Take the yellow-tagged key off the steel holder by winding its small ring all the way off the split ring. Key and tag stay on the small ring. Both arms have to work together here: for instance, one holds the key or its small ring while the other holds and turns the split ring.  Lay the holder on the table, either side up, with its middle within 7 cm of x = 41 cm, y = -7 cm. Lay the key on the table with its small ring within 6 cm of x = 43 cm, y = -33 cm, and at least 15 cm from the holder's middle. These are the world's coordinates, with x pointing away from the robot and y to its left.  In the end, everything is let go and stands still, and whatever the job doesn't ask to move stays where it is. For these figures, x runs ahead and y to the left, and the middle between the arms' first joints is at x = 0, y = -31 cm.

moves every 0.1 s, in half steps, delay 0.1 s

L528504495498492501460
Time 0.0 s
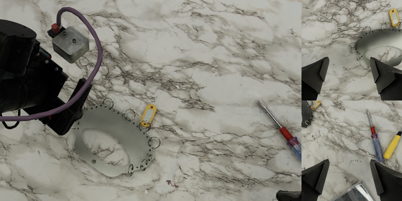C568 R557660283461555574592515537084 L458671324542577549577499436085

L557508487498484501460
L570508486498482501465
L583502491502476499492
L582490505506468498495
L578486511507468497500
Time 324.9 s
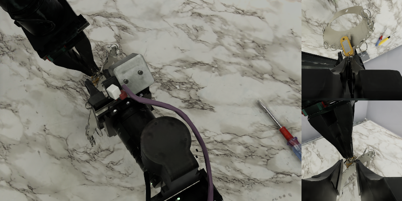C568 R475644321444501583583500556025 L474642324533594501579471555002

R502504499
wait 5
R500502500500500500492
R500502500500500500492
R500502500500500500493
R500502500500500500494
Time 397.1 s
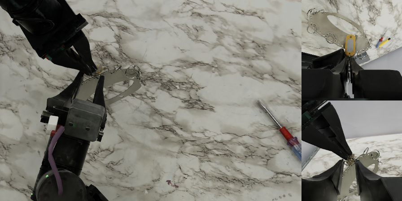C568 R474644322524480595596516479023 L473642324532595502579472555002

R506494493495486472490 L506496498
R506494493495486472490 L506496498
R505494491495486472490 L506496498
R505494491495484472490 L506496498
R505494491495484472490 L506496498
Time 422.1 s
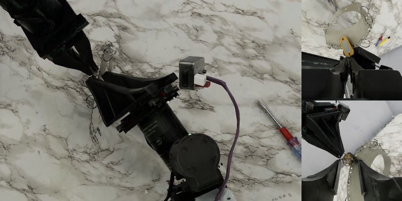C568 R476645323441475577549565558034 L474642324533594501579472555002

hold
hold
hold
hold
R502496499
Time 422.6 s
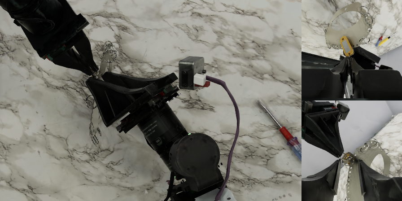C568 R476646323441475577549565558034 L474642324533594501579472555002

R502496499
hold
hold
hold
hold
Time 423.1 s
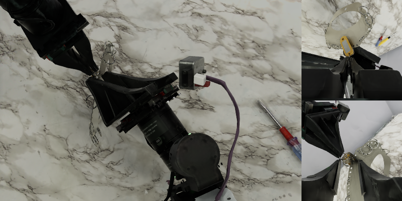C568 R476645323441475577549565558034 L474642324533594501579472555002

hold
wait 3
R499502498504498494500
R497500499511494489500
R497500499516490482500
R497498499520486481500
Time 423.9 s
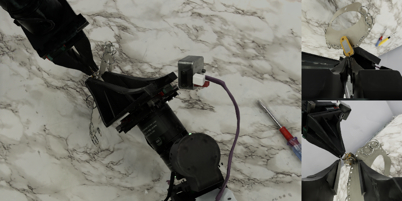C568 R476645322439475575550562561034 L474642324533594501579472555002

R496496502522486480500
R493492503524486479500
R488490503526484480500
R487494501526484480500
R491500504518488486500
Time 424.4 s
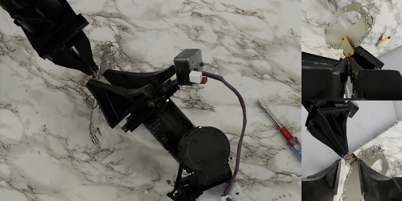C568 R476643322431473567551547572034 L474642324533594501579472555002

R493508505511492489500
R493512505506494493500
R493512505503496497500
R494512507
R494512507
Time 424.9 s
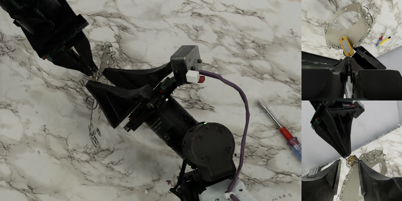C568 R476642321428473564551542575034 L474642324533594501579472555002

R495512509
R497518508
R498524505
R501518502
R501506502
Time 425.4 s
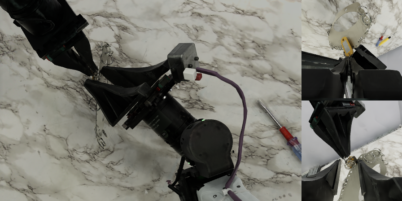C568 R475644322427473563550541576034 L474642324533594501579472555002

hold
hold
hold
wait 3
R501498497500500500496
R503498497
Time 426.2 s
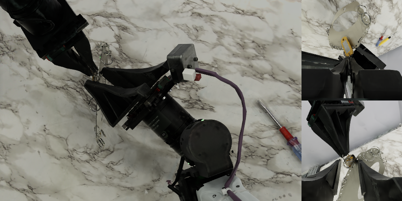C568 R475644322427473563550541576034 L474642324533594501579472555002

R505498496500500500495
R505496496
R504496494500500500495
R504496494
R502496495
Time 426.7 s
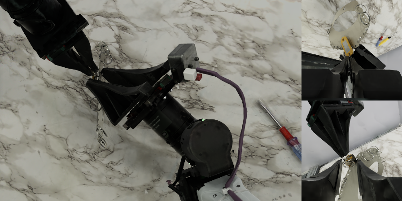C568 R475644322427473563550541576027 L474642324533594501579472555002

R502496495
R502496495
R502498495
R502496495500500500495
R502494495500500500495
R501490497
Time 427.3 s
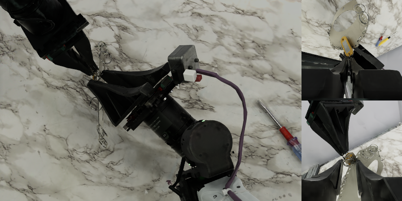C568 R476645322427474563550542576024 L474642324533594501579472555002

R501490497
R501490497
R501492497
R502492499503500501492
R500492500503500501492
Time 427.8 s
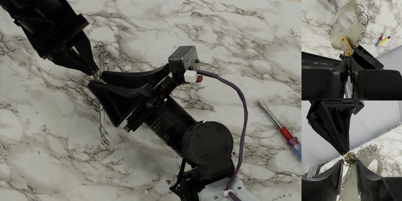C568 R476645321427474563550542576024 L474642324533594501579472555002

R500494500503500501492
R501494502
R500494500
R500494500
R500494500
R500494500
R500494500
R500494500
R500494500
R500496500
hold
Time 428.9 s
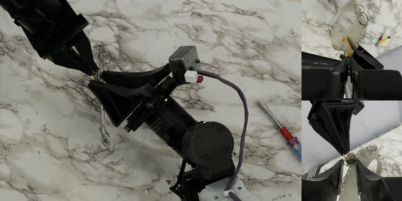C568 R476644321427473563550541576024 L474642324533594501579472555002

hold
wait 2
R500498500506506493490
R500498500512512486490
R499498498516518480490
R502498499516524476490
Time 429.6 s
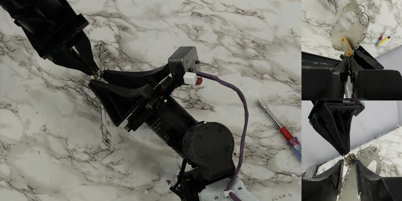C568 R476644321428473564555534576024 L474642324534594501578471555002

R501500497516526476490
R499502498516526476490
R499502498518526475490
R499502498518526475490
R498502496517526473490
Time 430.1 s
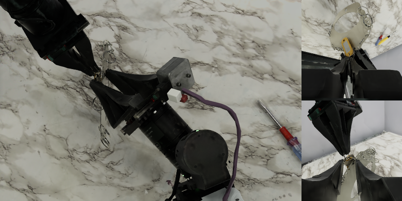C568 R477644321433475570568519571024 L474642324534594501578471555002

R498502496517526473490
R498502496517526473490
R496504495517526473490
R496504495517526473490
R498504494517526473490
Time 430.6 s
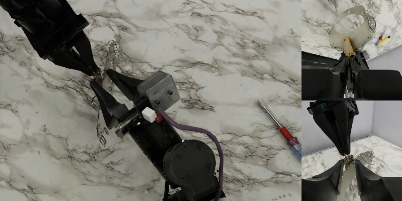C568 R477644321440477577579500562024 L474642324533594501578472555002

R497504493517526473490
R497504493517524473490
R497504493517526473490
R500504494517526473490
R502506495517526473490
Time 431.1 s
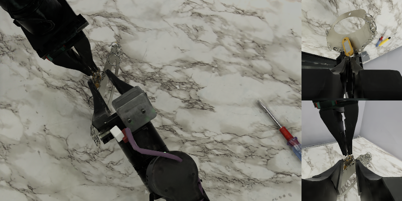C568 R476644321447477582585481549024 L474642324533595501579472555002

R502506495520526474490
R502504495514518481490
R500506496511512489490
R500506496507506495490
R498506494504504498490
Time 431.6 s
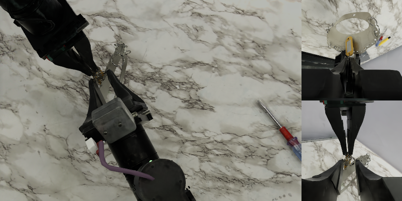C568 R476643321452477585586468540024 L474642324533594501579472555002

R498508494
R498508494
R498508494
R496508495
R495510498
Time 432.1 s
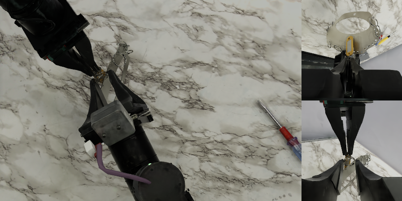C568 R477643320454475585587468537024 L475642323534594500578471555002

R493510499
R495510498
R495510498
R496508500
R496510500
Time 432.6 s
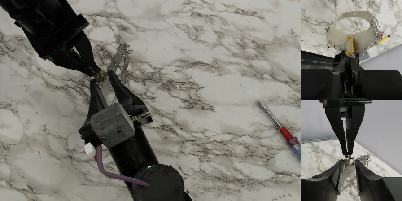C568 R477643320455474585587468537024 L474642323534594500578471555002

R496510500501500493490
R495510498505500487490
R497510497508502484490
R499508498510502483490
R499510498511502480490
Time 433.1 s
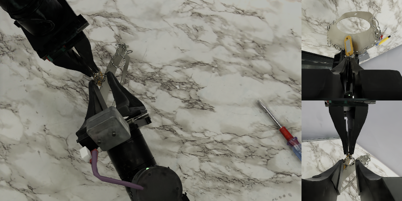C568 R476643320454473585586463535024 L474642323534594500578472555002

R499510498511502480490
R498512496512500478490
R497512497512500478490
R497512497512500478490
R496512495512500478490
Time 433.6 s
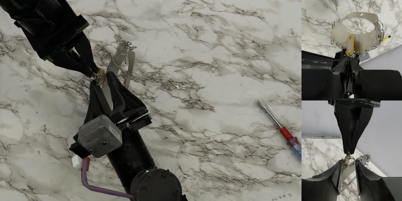C568 R476644320453471583582452530024 L474642323534594500579472555002

R496512495512500478490
R496510495512500478490
R497510497512502478490
R497510497512502478490
R498510496508500484490
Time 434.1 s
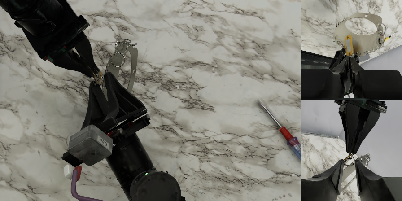C568 R476644319451470582576440524024 L474642323533594500579472555002

R497510497504500488490
R497510497501498491490
R497510499500498494490
R497510499
R497510499
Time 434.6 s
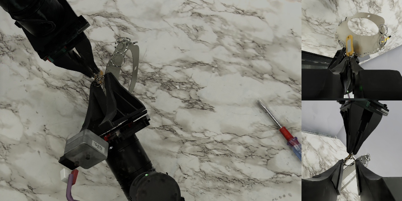C568 R476644319450470581575437522024 L474642323533594500579472555002

R497510499
R497510499
R497510499
R499508498
R500508500
R500508500
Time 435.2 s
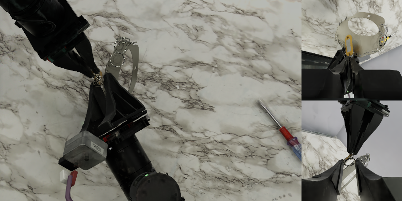C568 R475644319450470581574436522024 L474642323533594500579472555002

R498508501
R498508501
R500508500
R500508500
R500508500
R500506500
R500508500
R500506500
R500506500
R500506500
R500508500494498507490
R500508500490496513490
R500508500489494520490
R501508502486494523490
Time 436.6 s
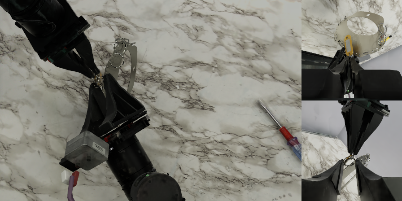C568 R475644319449470581576439525024 L474642323533594500579472555002

R501510502485492526490
R501510502485492526490
R501510502485492526490
R501512502485492526490
R501510502489494520514
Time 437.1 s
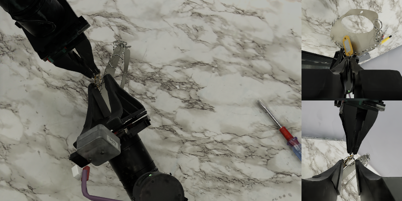C568 R475644319450468581582454533024 L474642323533594500579472554002

R501512502491498515500
R501510502495500509496
R502498506499502507487 L499498481492502501499
R505488507502504506490 L498500468488504503499
R505488507502504506500 L498500468486502504499
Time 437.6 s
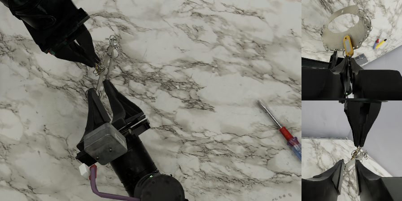C568 R475647318449470581583457537022 L474642328534594507578468554002

R505488507504504505500 L496500469488502503499
R505488507504504505500 L497498473488502503499
R505486507503504503500 L500498478491502499499
R505482507503504503500 L502498484495502498499
R504482505503502503500 L505498491
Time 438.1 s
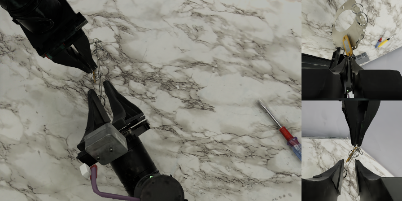C568 R475648318449471581583458537022 L473642324532595502578472555002

R502482506 L505498496
R502486504
R503488503503502503506
R503492501503502501506
R503494501501500502505
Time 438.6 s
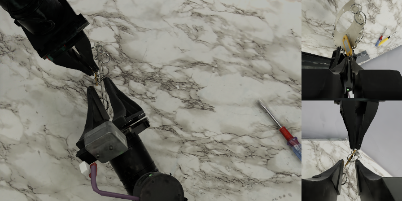C568 R475646319450469581584459535028 L474642324533594501578471555002

hold
hold
hold
R500498500502500499505
R500498500502500499505
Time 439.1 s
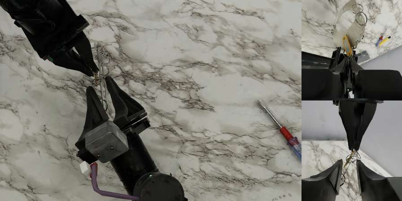C568 R475646319450469581584459535029 L474642324533594501579472555002

hold
L499496503
L499496503
hold
hold
hold
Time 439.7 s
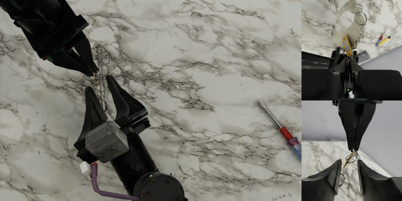C568 R475646319451468581584459535032 L474642324533594501578471555002

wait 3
R502500499490492508500
R504496500482484520500
R504496500473476529500
R506494500468470533500
R505490496465468536500
R501484493463466537500
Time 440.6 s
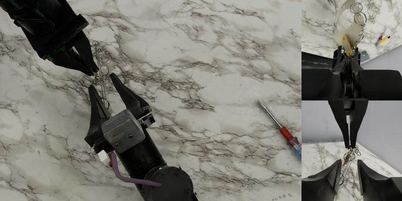C568 R477646320448470580585475546032 L474642324534594501578471555002

R496486491462466538500
R496488491460466538500
R496488495460466538500
R497486497460466538500
R496482500459468537500
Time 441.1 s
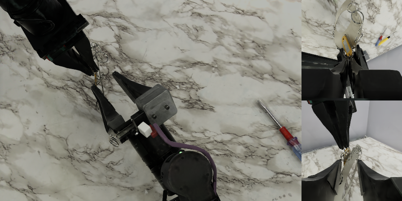C568 R478647321440474576578504562032 L474642324534594502578471555002

R495482498459468537500
R492482497459468537500
R493480499459470537500
R493482499458472535500
R494490500456472534500
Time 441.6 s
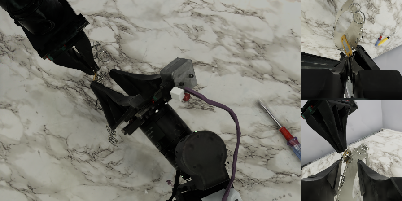C568 R478644323433476571562535570032 L474642324534594502578471555002

R494500496464478524500
R492508492474484515500
R492514492482490508500
R493514494486492504500
R494514496487494501500
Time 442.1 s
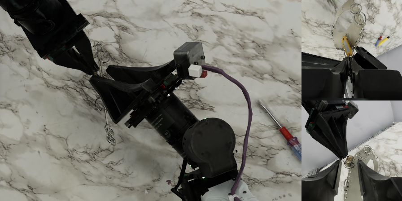C568 R478642323431477568554546570032 L474642324534594502578471555002

R497514497489496500500
R497512499491498499500
R499508498
hold
hold
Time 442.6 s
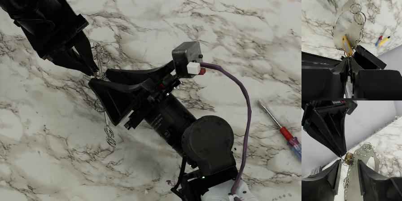C568 R477645322430480568553550569032 L474642324534594501578471555002

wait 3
R499496498
R498494496
R498494496503500501496
R500494496
R501494497503500501494
R501494497
